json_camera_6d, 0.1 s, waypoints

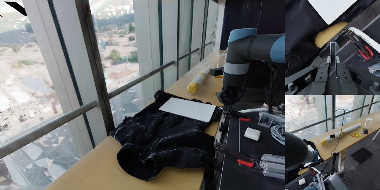R 365 53 594, 9 91 41, 96 -19 20, 10. Camera 474, -8 -91 -41
{"arm": {"position": [0.365, 0.053, 0.594], "rotation": [-0.256, -0.382, 0.888, 0.963, -0.185, 0.198], "gripper": 0.010}}

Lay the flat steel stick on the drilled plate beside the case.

{"arm": {"position": [0.381, 0.105, 0.485], "rotation": [-0.585, -0.292, 0.757, 0.807, -0.304, 0.506], "gripper": 0.000}}
